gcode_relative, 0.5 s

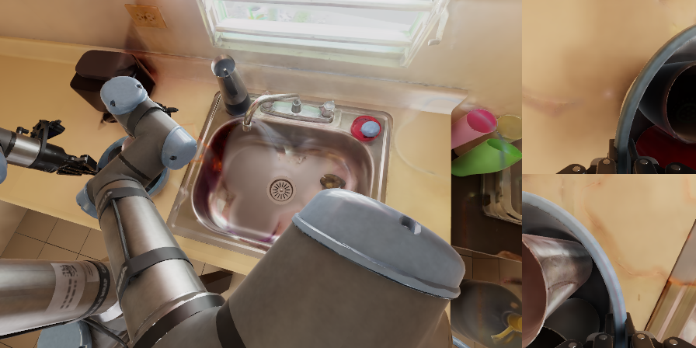R 435 361 217, -9 24 -97, 36 -90 -25, 12. L 354 569 221, 10 -24 -97, 35 -90 26, 12. Camera 268 -69 823, 29 20 -94, 25 -96 -12

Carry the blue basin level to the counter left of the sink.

T1 G91 G1 X0.1 Y-0.5 Z-0.3 A-0.1 B0.5 C0.3 S29.8
T2 G91 G1 X0.6 Y-0.4 Z0.2 A-0.2 B0.1 C0.0 S29.8
